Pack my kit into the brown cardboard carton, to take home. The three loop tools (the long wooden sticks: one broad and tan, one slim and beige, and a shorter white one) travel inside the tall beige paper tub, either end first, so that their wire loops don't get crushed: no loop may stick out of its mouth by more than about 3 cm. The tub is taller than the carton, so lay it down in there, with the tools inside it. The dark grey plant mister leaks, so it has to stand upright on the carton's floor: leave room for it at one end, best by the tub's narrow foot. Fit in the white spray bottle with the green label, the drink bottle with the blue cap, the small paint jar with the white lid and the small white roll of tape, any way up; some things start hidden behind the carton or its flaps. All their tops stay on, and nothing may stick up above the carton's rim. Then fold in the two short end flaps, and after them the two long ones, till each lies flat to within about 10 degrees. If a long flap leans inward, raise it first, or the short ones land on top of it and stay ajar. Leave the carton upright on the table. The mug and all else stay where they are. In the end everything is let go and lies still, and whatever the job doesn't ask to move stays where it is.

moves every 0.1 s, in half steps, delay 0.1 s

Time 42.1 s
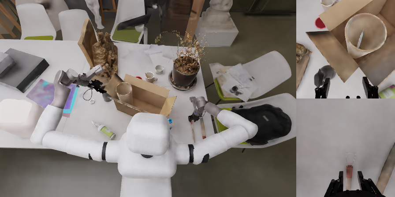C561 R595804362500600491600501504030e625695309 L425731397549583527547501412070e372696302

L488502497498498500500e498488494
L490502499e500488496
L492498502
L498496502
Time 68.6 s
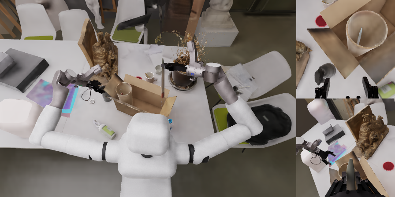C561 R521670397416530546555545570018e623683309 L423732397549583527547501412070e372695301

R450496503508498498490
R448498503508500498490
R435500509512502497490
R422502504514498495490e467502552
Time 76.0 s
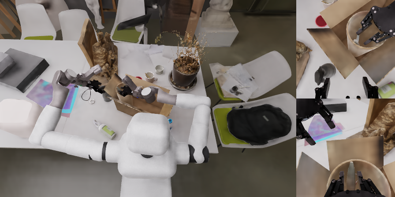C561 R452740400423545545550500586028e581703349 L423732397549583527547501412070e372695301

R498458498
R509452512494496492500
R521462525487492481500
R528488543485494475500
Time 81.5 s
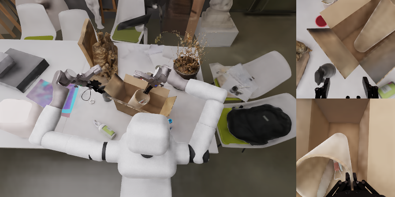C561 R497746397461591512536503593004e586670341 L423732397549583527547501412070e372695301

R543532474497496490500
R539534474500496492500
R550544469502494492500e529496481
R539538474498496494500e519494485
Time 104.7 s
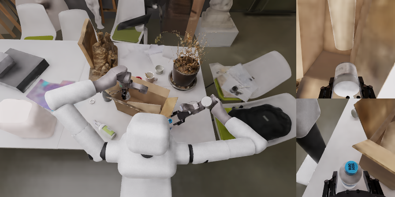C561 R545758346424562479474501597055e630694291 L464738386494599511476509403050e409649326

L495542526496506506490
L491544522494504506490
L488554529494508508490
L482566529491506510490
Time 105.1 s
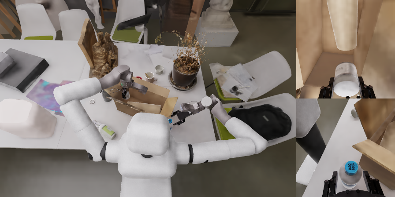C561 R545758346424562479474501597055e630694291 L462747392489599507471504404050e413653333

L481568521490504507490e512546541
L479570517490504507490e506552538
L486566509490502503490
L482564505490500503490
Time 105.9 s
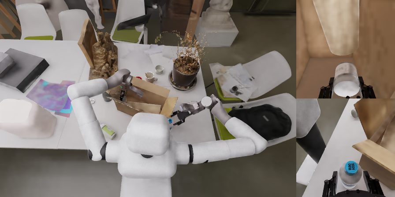C561 R545758346424562479474501597055e630694291 L453772398481598495467489406050e418668345

L492556496494500500490
L496552498
L498556500
L498542496
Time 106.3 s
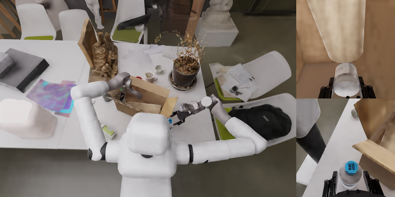C561 R545758346424562479474501597055e630694291 L451783398480598493467487406050e418676348

L500536496e500534508
L502538502e498538508
L504540494
L502530496
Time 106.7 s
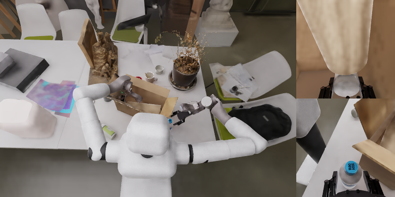C561 R545758346424562479474501597055e630694291 L450791397480598493467486407050e418682350

L502524500
L502520500
L504516500
L504514500
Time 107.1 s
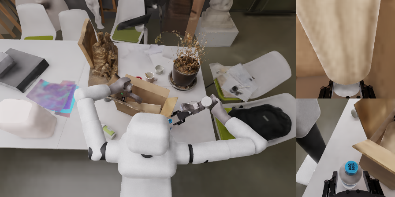C561 R545758346424562479474501597055e630694291 L450795397480598493467486406050e418685351

L502514500
L502514500e498520502
L502514500e498520502
L504512496
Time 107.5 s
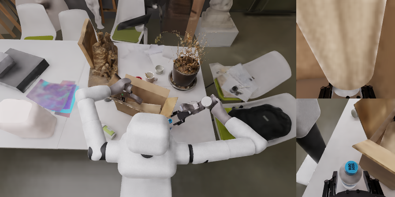C561 R545758346424562479474501597055e630694291 L450798397479598493467486407050e418687351

L500506500
hold
hold
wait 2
L502502500498500500514
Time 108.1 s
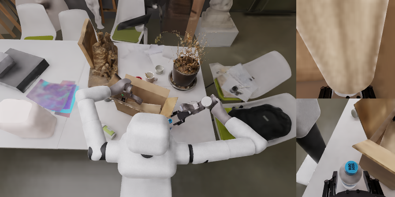C561 R545758346424562479474501597055e630694291 L450799397480598493467486407050e418688351

L502500500498500500507
hold
hold
hold
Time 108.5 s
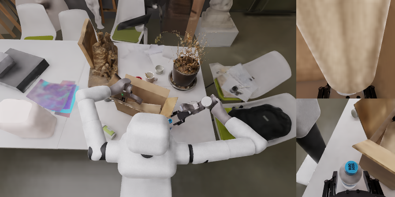C561 R545758346424562479474501597055e630694291 L450799398480598492467486407057e418688351

hold
L504482500
L508462502
L516428507
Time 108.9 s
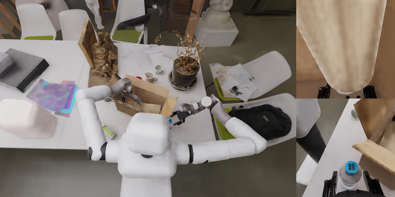C561 R545758346424562479474501597055e630694291 L451797397480598491467485407057e418687351

L518408509
L519394515506494498500
L515390517510488497500
L511390525514480493500
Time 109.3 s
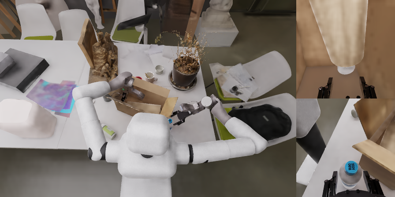C561 R545758346424562479474501597055e630694291 L455779398480598492470486406057e417678349

L506394532516472491500
L500396532519470489507
L494398530519470487507e478446463
L475402519521474481506e451448445
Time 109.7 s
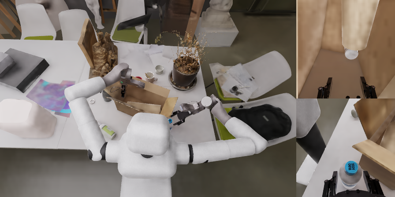C561 R545758346424562479474501597055e630694291 L456758403489599500489498401061e412669343

L451404514525480481500
L428420496523488475500
L419434486523494473500
L419452482521496475500
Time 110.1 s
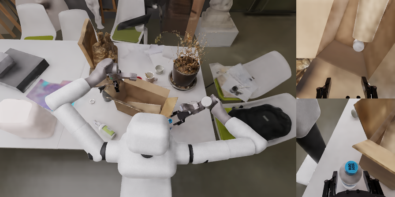C561 R545758346424562479474501597055e630694291 L446741405504599515501515401065e397664329

L431466480517500479500
L435472481515500481500
L461484488509498488500
L456496492505496490500
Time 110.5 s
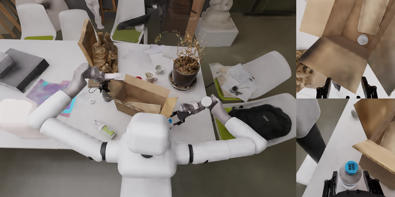C561 R545758346424562479474501597055e630694291 L433734401517595527505526404065e381671311

L440502491507494488500
L424504490507490486500
L434520493503488490500
L440536501498484494500
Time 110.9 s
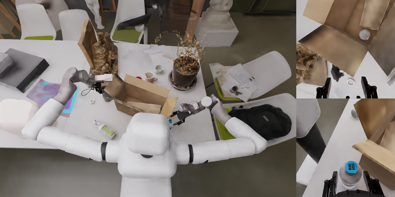C561 R545758346424562479474501597055e630694291 L421734400523592531511530405065e375679303

L440546503494482498500
L446556505490480501500
L453562510488480503500e501516518
L459566510486480503500e505514526
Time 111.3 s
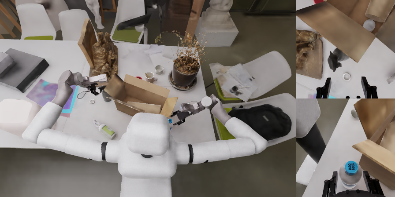C561 R545758346424562479474501597055e630694291 L410743401520593531523526406065e374683301

L480542505492488502500
L478542505492488504500
L469552510488482505500
L461566510484480507500
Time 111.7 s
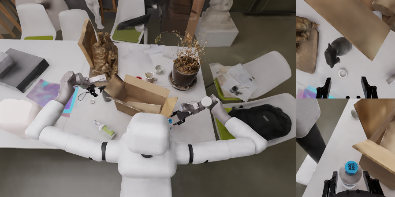C561 R545758346424562479474501597055e630694291 L404753403515595526533520408065e375684306

L476544505490488503500
L476544505492488504500
L467556510490482505500
L459568510486480507500
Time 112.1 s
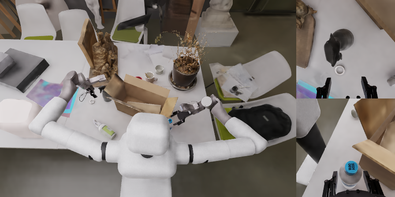C561 R545758346424562479474501597055e630694291 L399763405510597520543514411065e377683312

L474542503490488505500
L474542505490488505500e511518529
L469554510488482503500e518524539
L464568508486480505500
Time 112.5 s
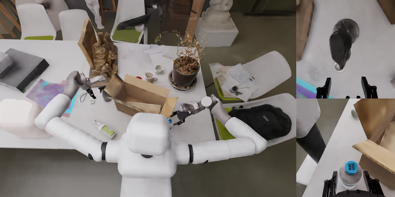C561 R545758346424562479474501597055e630694291 L393773407504599513552509415065e380685319

L476542505492488506500
L476540507492488504500
L467554510488482503500
L459566510486480507500
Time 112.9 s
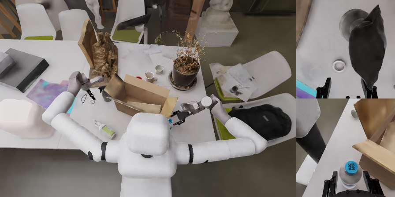C561 R545758346424562479474501597055e630694291 L388782409501600506561504421065e385689327

L476542505492490506500
L482536503494492504500
L484540503494490502500
L484544501494492502500
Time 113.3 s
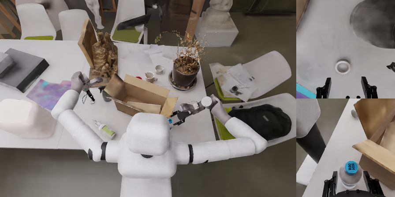C561 R545758346424562479474501597055e630694291 L383792410498600500568501426065e391694334

L486536501496494502500
L488526501496496502500
L494522500
L496518500
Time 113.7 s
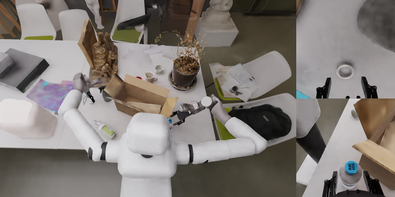C561 R545758346424562479474501597055e630694291 L380798411497600497570500429065e395699338

L496516498
L498514500
L498512500
L498512500
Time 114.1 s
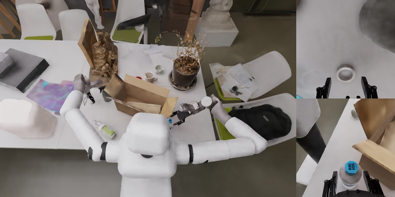C561 R545758346424562479474501597055e630694291 L380801410497600496570500429065e396701339

L498512500
L498510500
L498504500
hold
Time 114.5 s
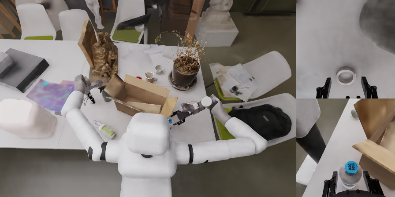C561 R545758346424562479474501597055e630694291 L380803410497600496570500429065e397702340

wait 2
L496508500
L496516498
L496522496
L498524496
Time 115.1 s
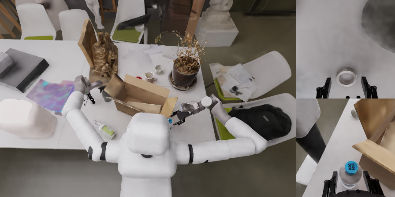C561 R545758346424562479474501597055e630694291 L379805410497600497570500429065e397703340

L500516498500498502460
L500506498500498502460
L502500500500500500460
L502500500500500498460
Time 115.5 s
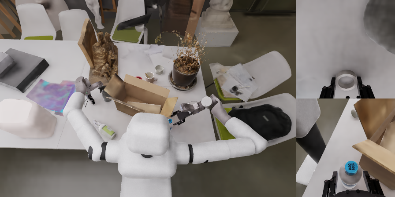C561 R545758346424562479474501597055e630694291 L379808410496600497571501430044e397705340

L502500500500500498460
L500500500500500500460
L504486500
L508472500
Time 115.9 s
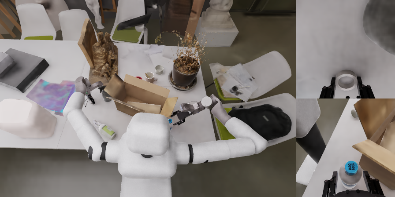C561 R545758346424562479474501597055e630694291 L380807410496600497571500429044e397704340

L510450505
L512436507
L512442509
L510454507
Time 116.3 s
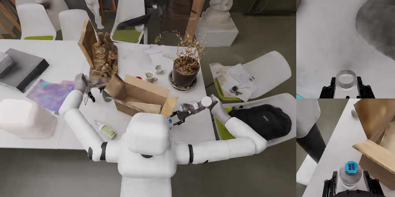C561 R545758346424562479474501597055e630694291 L382798411496600496571500429044e395699339

L504476500
L500492500
L496500498
L494500498
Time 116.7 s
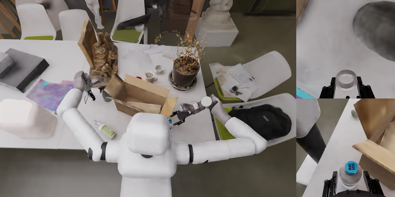C561 R545758346424562479474501597055e630694291 L384794411497600497571500429044e394696338

L494500498
L496500500
hold
hold
hold
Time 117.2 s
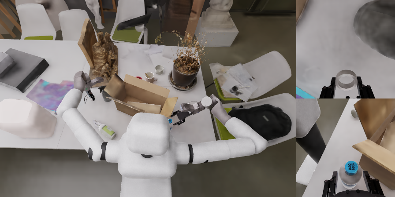C561 R545758346424562479474501597055e630694291 L383794411496600497571500430044e394695337

hold
L508482496502504500490
L516464495506508500490
L528432493514516501490
L539412488520522499490
L551400489522524497490
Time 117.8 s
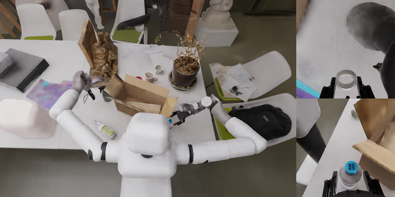C561 R545758346424562479474501597055e630694291 L387785409495600503565506424044e388690331

L551396487522524499490
L551394487522524499490
L551394487522524499490
L551396487524526499490e469502436
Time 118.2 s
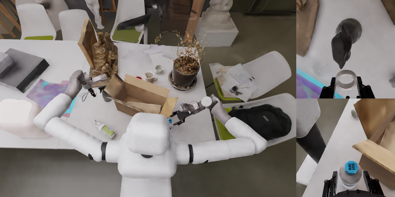C561 R545758346424562479474501597055e630694291 L396764406497598519550518415044e379683316

L551396487524526499490e473510441
L553394487524524497490
L551392489524524499490
L557398487522526501490
